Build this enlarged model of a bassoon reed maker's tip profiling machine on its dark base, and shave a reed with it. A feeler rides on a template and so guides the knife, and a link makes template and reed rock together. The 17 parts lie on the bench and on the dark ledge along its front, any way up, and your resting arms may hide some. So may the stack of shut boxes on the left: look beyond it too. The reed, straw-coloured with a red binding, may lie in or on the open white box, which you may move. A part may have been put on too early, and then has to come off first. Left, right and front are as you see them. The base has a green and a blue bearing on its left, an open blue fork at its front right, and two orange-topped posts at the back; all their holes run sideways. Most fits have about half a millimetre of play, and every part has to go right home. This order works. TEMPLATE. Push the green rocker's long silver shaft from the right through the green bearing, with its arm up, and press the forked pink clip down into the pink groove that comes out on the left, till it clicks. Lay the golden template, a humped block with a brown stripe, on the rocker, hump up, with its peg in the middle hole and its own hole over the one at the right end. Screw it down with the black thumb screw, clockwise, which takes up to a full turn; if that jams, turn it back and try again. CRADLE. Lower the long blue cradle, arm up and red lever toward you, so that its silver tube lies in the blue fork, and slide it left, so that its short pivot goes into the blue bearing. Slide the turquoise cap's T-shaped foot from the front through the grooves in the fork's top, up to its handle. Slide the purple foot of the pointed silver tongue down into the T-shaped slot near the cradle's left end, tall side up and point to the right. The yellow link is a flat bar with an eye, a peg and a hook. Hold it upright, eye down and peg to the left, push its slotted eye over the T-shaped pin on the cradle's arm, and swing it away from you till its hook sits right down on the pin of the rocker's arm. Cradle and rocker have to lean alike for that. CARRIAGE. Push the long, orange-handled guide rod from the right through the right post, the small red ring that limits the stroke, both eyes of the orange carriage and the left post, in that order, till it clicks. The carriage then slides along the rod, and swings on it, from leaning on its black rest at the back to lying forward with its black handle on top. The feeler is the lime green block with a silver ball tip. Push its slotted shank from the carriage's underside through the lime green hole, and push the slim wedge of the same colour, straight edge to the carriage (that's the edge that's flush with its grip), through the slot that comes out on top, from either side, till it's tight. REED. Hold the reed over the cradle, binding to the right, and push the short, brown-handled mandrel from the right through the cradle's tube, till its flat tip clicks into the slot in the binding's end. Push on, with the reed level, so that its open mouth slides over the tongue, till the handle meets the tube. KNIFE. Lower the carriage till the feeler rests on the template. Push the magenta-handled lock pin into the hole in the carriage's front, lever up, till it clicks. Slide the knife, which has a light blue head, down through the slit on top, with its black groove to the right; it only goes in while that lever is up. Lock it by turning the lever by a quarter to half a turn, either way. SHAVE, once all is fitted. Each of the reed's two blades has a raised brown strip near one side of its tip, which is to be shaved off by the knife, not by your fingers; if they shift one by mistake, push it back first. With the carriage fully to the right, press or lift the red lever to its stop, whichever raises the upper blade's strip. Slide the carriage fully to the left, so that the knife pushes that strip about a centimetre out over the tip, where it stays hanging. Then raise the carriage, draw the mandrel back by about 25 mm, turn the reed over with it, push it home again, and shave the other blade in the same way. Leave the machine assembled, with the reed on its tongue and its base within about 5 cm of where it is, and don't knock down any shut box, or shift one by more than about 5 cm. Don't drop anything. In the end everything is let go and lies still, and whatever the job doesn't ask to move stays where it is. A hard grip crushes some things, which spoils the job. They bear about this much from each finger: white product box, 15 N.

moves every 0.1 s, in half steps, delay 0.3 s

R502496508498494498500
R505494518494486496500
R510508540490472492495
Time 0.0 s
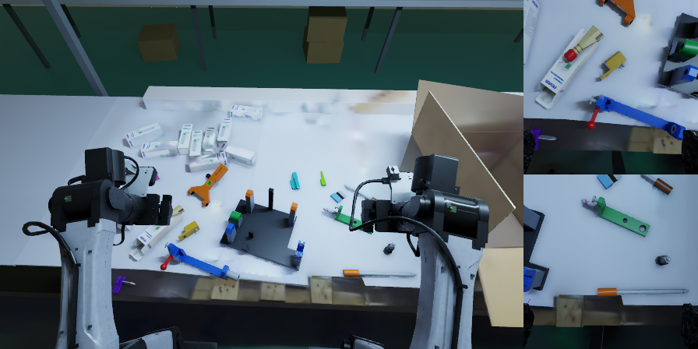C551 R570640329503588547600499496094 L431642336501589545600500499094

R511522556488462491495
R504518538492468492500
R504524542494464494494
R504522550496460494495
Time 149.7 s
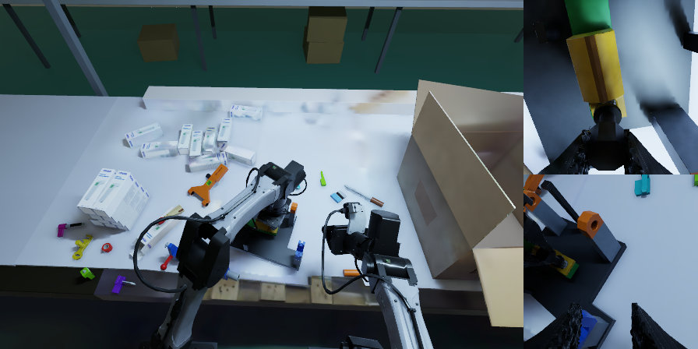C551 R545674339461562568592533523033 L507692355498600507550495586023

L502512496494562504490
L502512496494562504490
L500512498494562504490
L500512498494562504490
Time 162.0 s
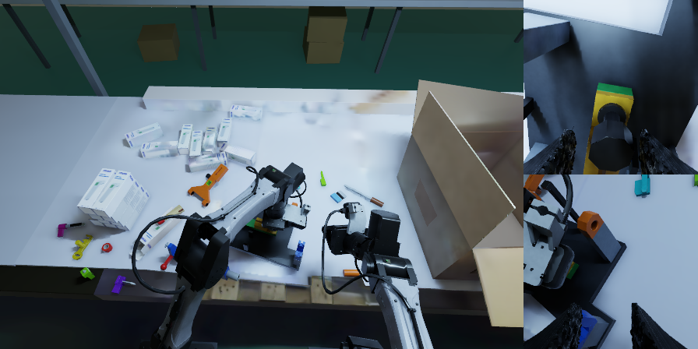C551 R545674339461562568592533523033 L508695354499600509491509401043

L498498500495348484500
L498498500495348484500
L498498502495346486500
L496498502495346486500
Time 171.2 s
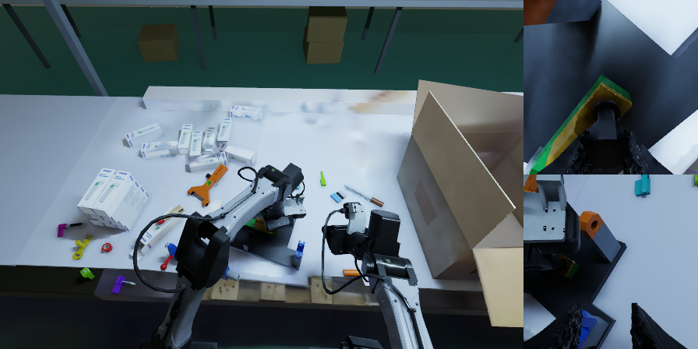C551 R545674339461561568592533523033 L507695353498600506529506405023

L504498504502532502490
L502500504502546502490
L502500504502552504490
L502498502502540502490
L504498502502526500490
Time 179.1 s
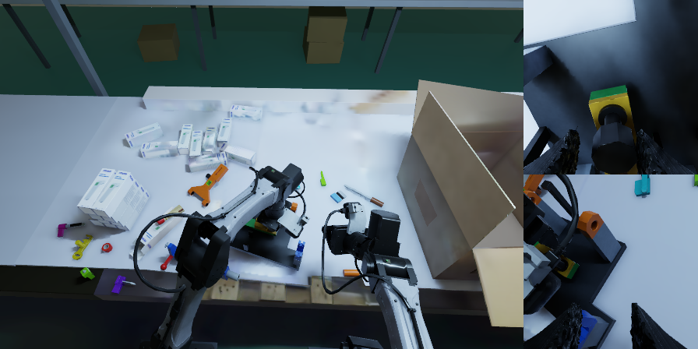C551 R545674339461561568592533523033 L508696354501600508453507412038

L496494502500388494500
L496492504500402494500
L496494504500432496500
L496494504502458498500
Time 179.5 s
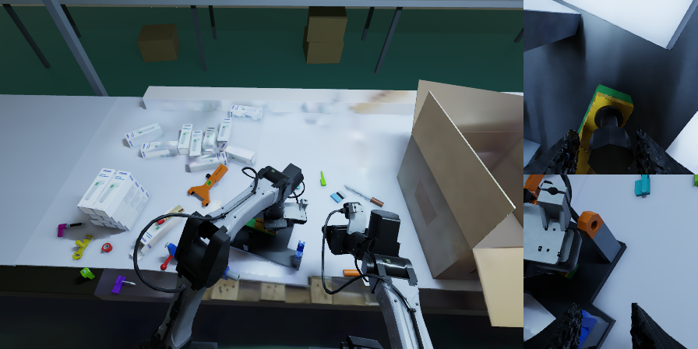C551 R545674339461561568592533523033 L508696353500600507512507401038

L496494504502476500500
L496494504502486500500
L496494504502490502500
L496494504502494502500
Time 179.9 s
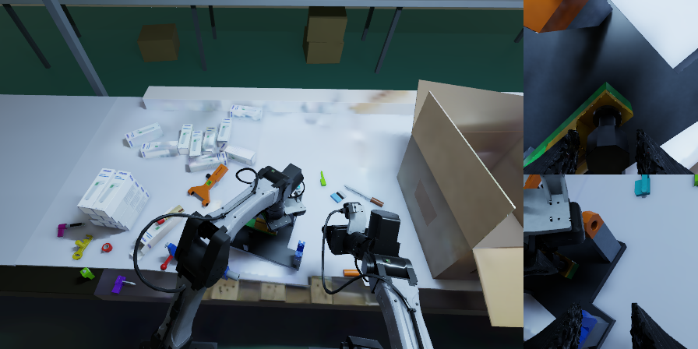C551 R545674339461561568592533523033 L508696354500600507541506409038

L496494504
L498494504
L498494504
L500494506
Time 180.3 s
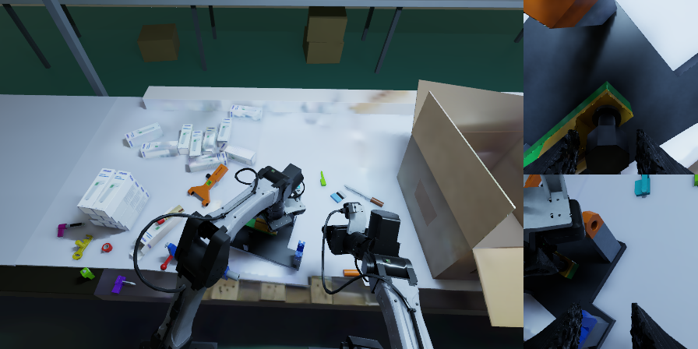C551 R545674339461561568592533523033 L508696353500600506545506411038

L500494506
L500496504
hold
L498504500
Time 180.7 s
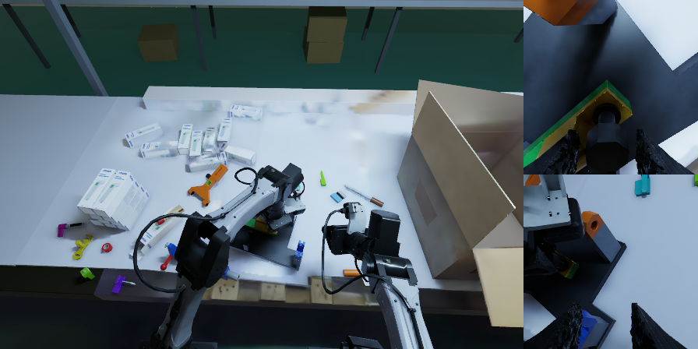C551 R545674339461561568592533523033 L508696354500600506546506411038

L498504500
hold
hold
hold
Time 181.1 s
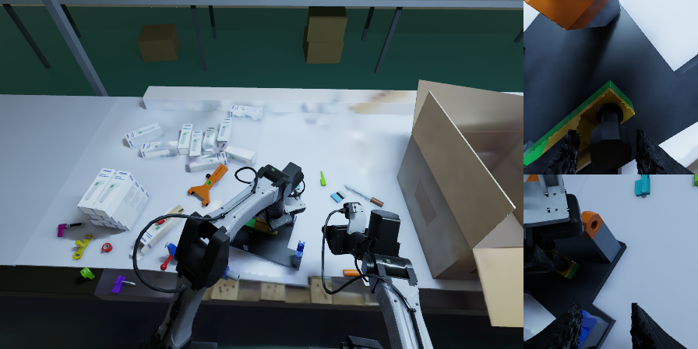C551 R545674339461561568592533523033 L508695354500600507546507411038

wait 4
L500504500500500500461
L500504500500500500461
L498502500500500500478
L500502500500500500478
L500502500500500500478
hold
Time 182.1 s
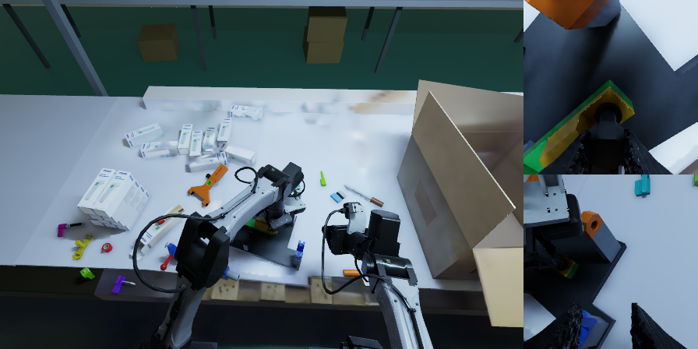C551 R545674339461561568592533523033 L508695354500600507546507411023

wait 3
L500504500500508500490
L500504500500514502490
L500504500500526502490
L500504500500536504490
L500504500500540504490
L500504500500542504490
L500504500500538504490
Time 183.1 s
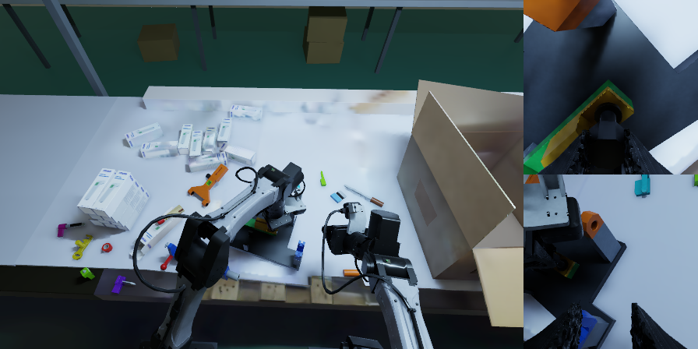C551 R545674339461561568592533523033 L508695354500600507540507409023

L500504502500534502490
L500504502500526502490
L500504502500520502490
L500504502500516502490
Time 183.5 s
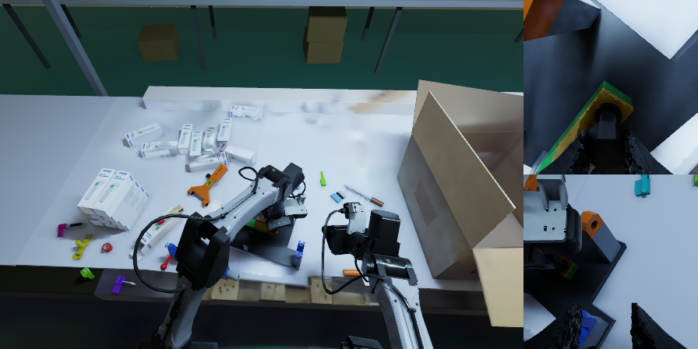C551 R545674339461561568592533523033 L508695353500600507526507404023

L500504502500514500490
L500504502500512500490
L500504502500510500490
L500504502500508500490
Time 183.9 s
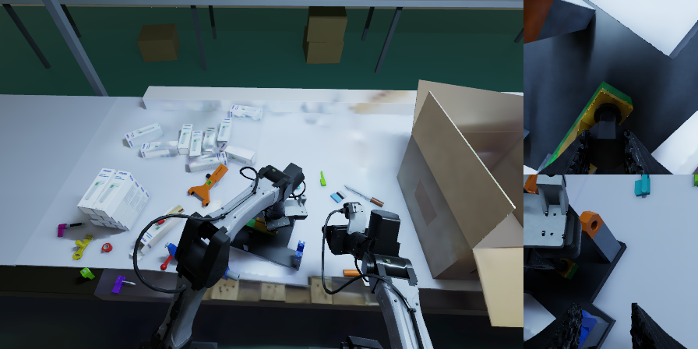C551 R545674339461561568592533523033 L508695353500600507521507403023

L500504502500506500490
hold
hold
hold
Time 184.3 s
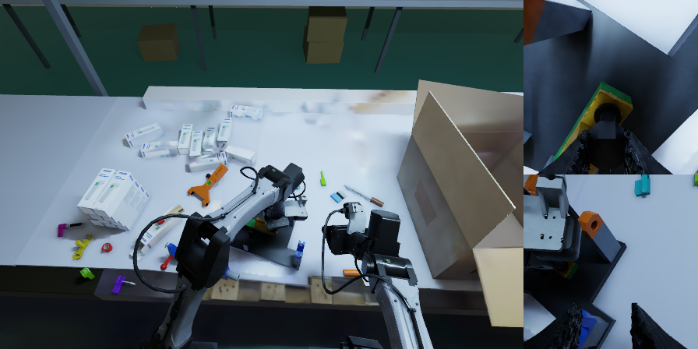C551 R545674339461561568592533523033 L508695353500600507518507402023

hold
hold
L498502500500520502490
L498502500500538504490
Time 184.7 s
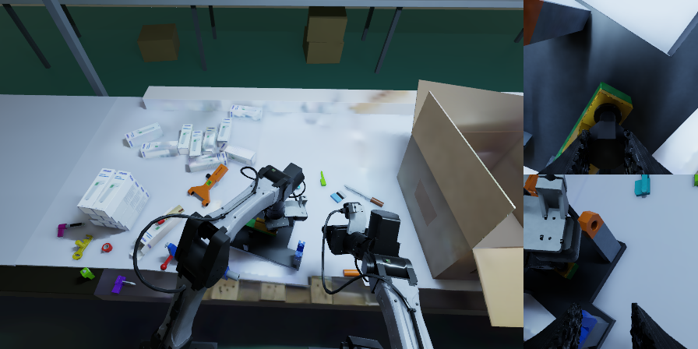C551 R545674339461561568592533523033 L508695353500600507517507402023

L498502500500552506490
L498502500502564508490
L498502500502556508490
L498504502502544506490
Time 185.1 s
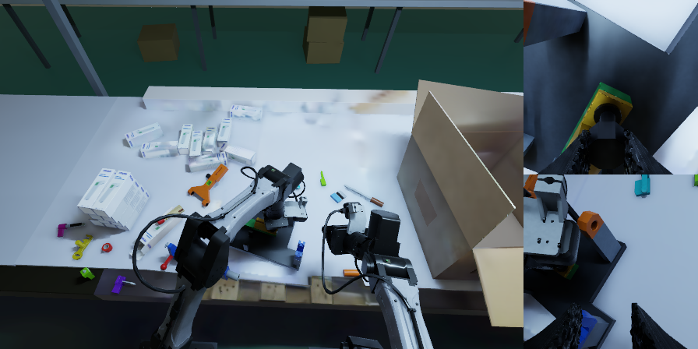C551 R545674339461561568592533523033 L508695353501600507511507401023

L498504502502532506490
L498502502502526506490
L498504502502522506490
L498504502502522506490
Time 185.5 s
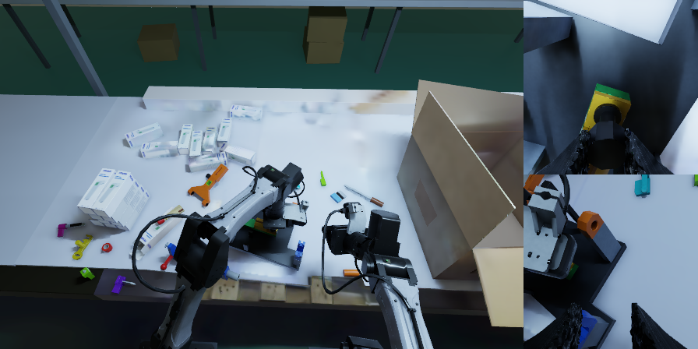C551 R545674339461561568592533523033 L508695353501600506496506400024

L498504502502520506490
L498502502502518504490
L498502502502516504490
L498504502502516504490
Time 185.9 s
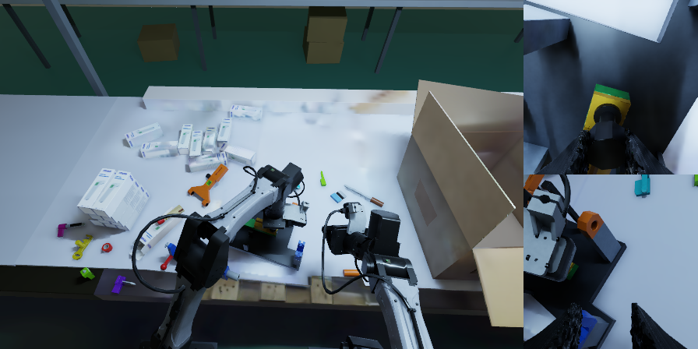C551 R545674339461561568592533523033 L508695353501600506493506400024

L498504502502514504490
L498504502502514504490
L498504502502514504490
L500502502502512504490
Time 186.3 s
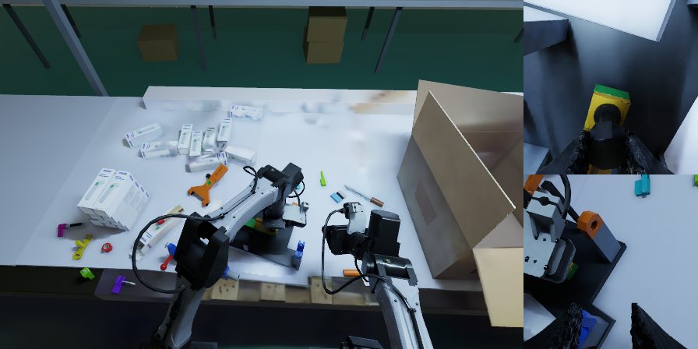C551 R545674339461561568592533523033 L508695353501600506492506401024

L500502502502510504490
L500502502502508502490
L500500502500504502490
L500500502500504502514
L500500502500504502511
L500500502502504502509
L502500500500490500500
L502500500498486498500
L504500498498486498500
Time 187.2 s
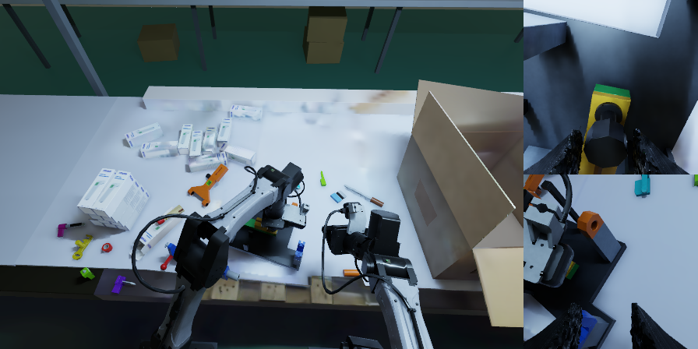C551 R545674339461561568592533523033 L508695353501600507483508402034

L504492498498486498500
L504484498498486498500
L504474498498490498500
L502464494498492498500
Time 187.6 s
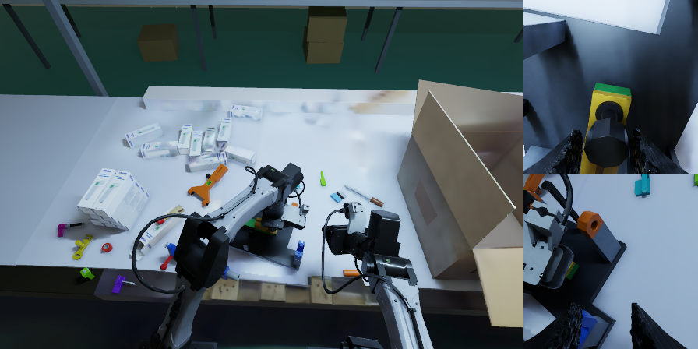C551 R545674339461561568592533523033 L508695353500600508483508402034

L500454490498492498500
L495448486496492500500
L495458486496494500500
L495472486496494500500
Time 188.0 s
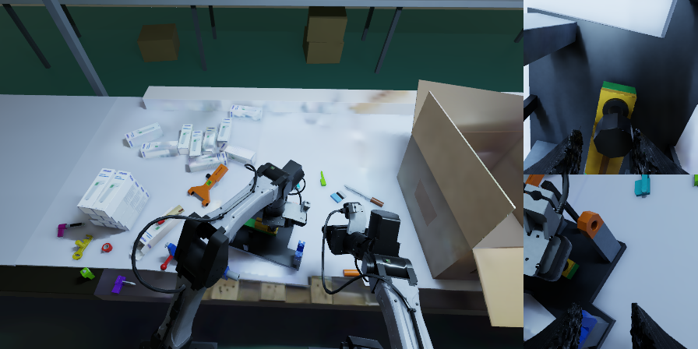C551 R545674339461561568592533523033 L508693354501600509485509402034

L495490484494494502500
L495492486494494502500
L497492488496494500500
L500490490496494500500
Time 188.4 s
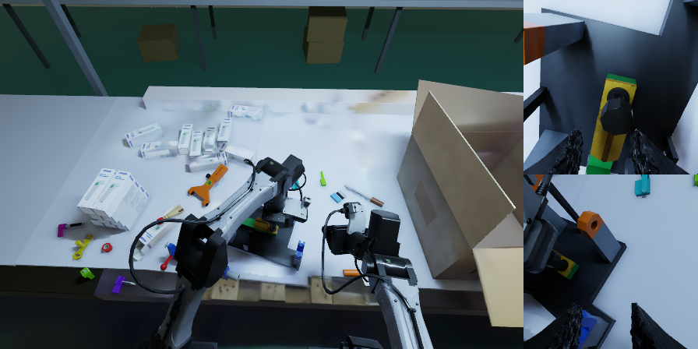C551 R545674339461561568592533523033 L508688354502600510486510402034

L500492494
L500492496
hold
L502502496
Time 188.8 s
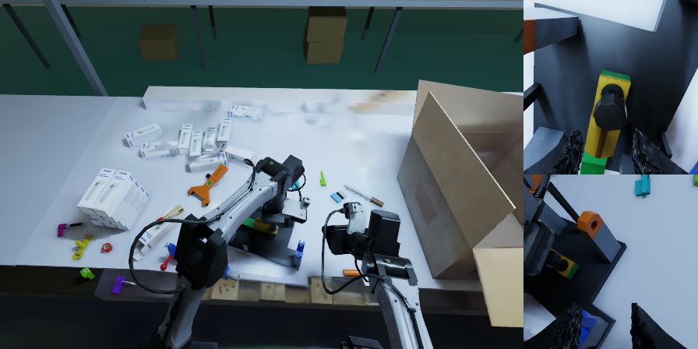C551 R545674339461561568592533523033 L507687353501600508487508401034

hold
hold
hold
hold
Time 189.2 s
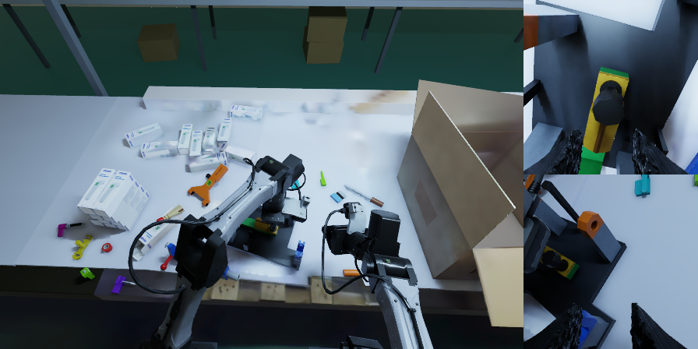C551 R545674339461561568592533523033 L507686353500600508489508401034

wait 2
L484482503500502498500
L466464506500504496500
L440456507502508494500
L416452508504510492500
L404444503506514490500
L430444499508514490500
L440450495511516487507
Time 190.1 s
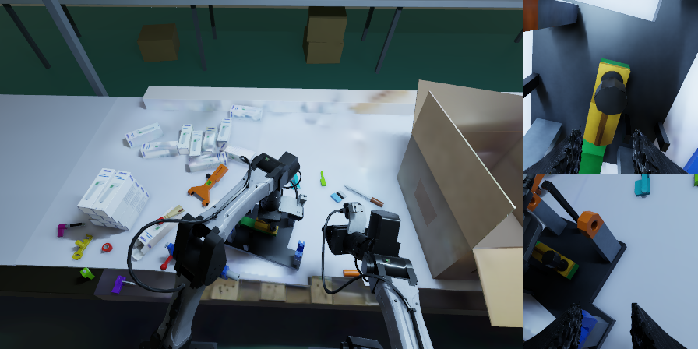C551 R545674339461561568592533523033 L503686354500600505489505401034

L433464489509518488507
L421470484507520488500
L438466497511516487500
L440474497513516487505
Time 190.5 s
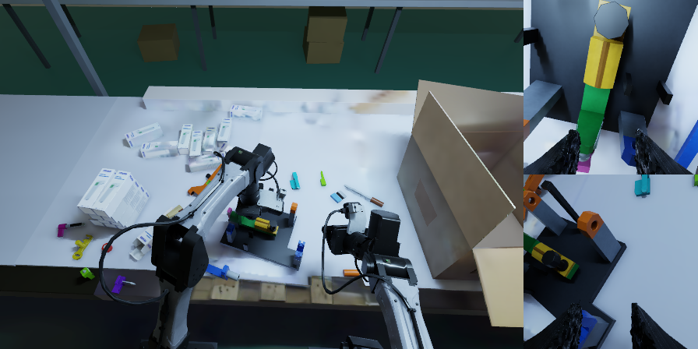C551 R545674339461561568592533523033 L490681354503600505486505401039

L439486489511520487505
L427496480509520488500
L441490489511516489500
L445496489511518489500
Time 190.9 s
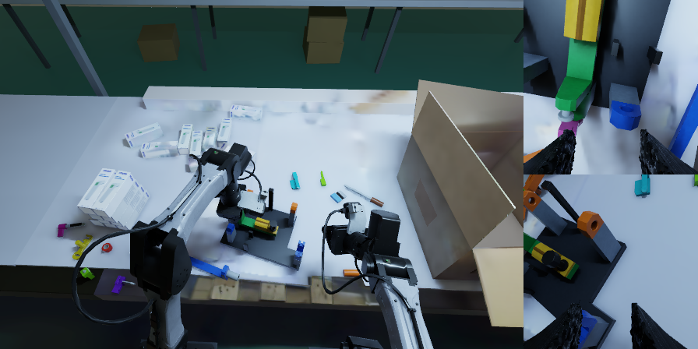C551 R545674339461561568592533523033 L478680353507600503483505402044

L447506483510520490500
L439518473506520490500
L447510481508516492500
L453512480508516490507
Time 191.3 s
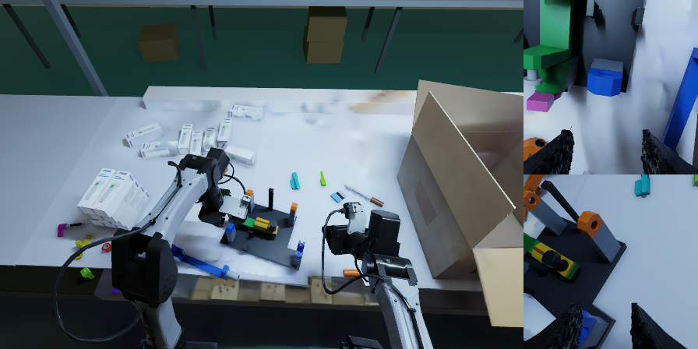C551 R545674339461561568592533523033 L467683350510600502478504402045

L457520474505518488507
L448530464501518488500
L457520472504516490500
L465522472505516488500
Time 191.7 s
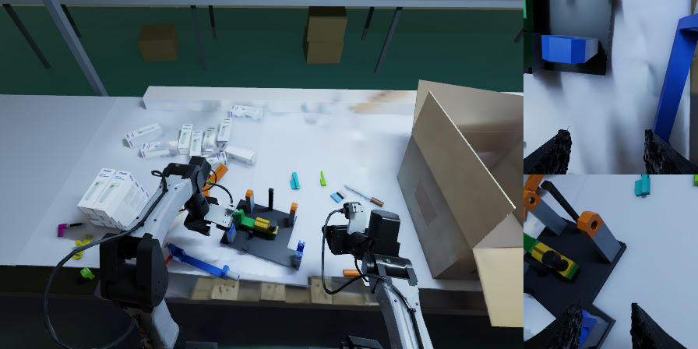C551 R545674339461561568592533523033 L457688346513599497474501403050

L472522469507516488500
L472526463505514488500
L474520467506512490500
L483510479508512492500
